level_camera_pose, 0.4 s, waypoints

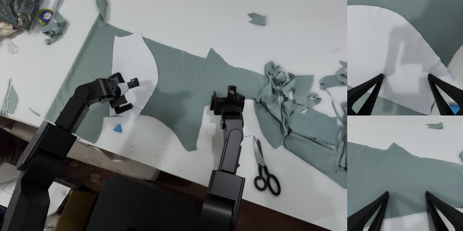R 210 1056 258, 0 62 78, 100 0 0, 80. L -183 1054 254, 33 93 13, 34 1 -94, 100. Camera 1070, 0 99 16, 100 0 0
R553764314500562578600500500080 L454764314533593513534501406100

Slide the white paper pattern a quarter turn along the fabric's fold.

R552770311500566575600500500080 L436768312529595505520499402100
